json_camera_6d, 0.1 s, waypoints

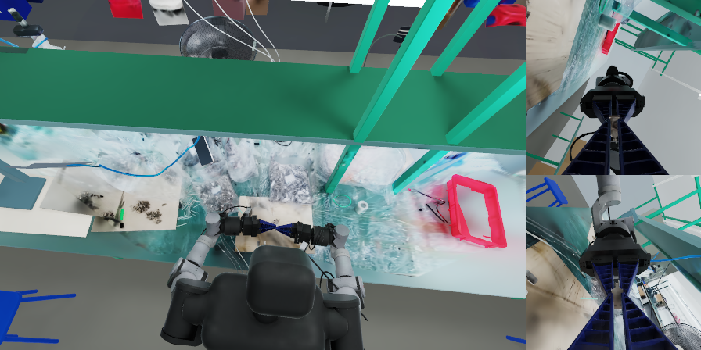R 68 250 1242, -100 -9 2, 6 -78 -63, 11. L 52 239 1254, 99 -2 11, 6 -78 -62, 10. Camera 1367, 2 -45 -89
{"right": {"position": [0.068, 0.250, 1.242], "rotation": [-0.071, 0.623, -0.779, 0.059, -0.777, -0.627], "gripper": 0.011}, "left": {"position": [0.052, 0.239, 1.254], "rotation": [-0.098, -0.620, 0.778, 0.057, -0.784, -0.618], "gripper": 0.010}}

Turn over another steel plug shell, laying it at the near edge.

{"right": {"position": [0.069, 0.251, 1.242], "rotation": [-0.076, 0.621, -0.780, 0.060, -0.778, -0.625], "gripper": 0.023}, "left": {"position": [0.051, 0.240, 1.254], "rotation": [-0.098, -0.627, 0.773, 0.057, -0.779, -0.625], "gripper": 0.000}}
